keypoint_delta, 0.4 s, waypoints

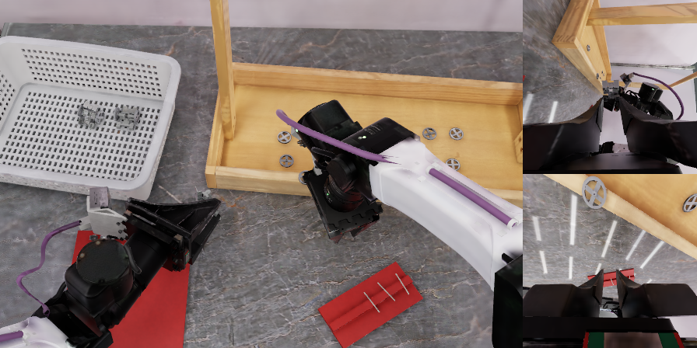R 122 769 317, -2 98 19, 94 -5 35, 24. L -78 701 316, 47 20 86, 10 -98 17, 31. Camera 841, 0 88 47, 100 0 0

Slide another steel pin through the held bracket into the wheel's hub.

R519520462513503460499506469 L500499500499530494504470504
